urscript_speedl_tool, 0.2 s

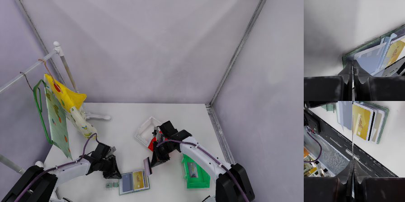R 24 745 260, -62 78 -9, 76 63 18, 0. L -156 876 239, 53 84 11, 82 -54 17, 0. Camera 893, 2 73 68, 100 -3 0

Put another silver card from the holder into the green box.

speedl(in_tool([-0.006, 0.092, -0.115, -0.10, 0.07, 0.09]), a=5) # right
rq_move(255) # right
speedl(in_tool([-0.001, 0.002, 0.002, 0.00, 0.00, 0.00]), a=5) # left
rq_move(255) # left
